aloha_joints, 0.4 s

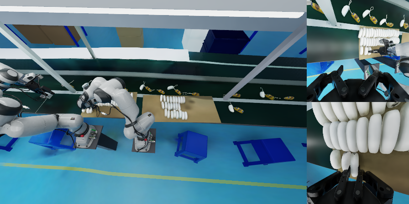R joints 42 37 23 -111 15 158 47, 252 340 33, -17 34 -92, -4 -94 -34, 27. L joints 3 -28 46 -131 8 98 41, 250 579 305, 0 -31 -95, 0 -95 31, 90. Camera -237 -406 1084, 51 3 -86, 6 -100 0
[0.048, -0.490, 0.808, -2.287, 0.137, 1.705, 0.713, 1.00, 0.742, 0.653, 0.407, -1.940, 0.255, 2.758, 0.819, 0.30]

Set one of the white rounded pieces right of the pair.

[0.048, -0.490, 0.808, -2.287, 0.137, 1.705, 0.713, 1.00, 0.739, 0.647, 0.409, -1.944, 0.256, 2.758, 0.819, 0.00]
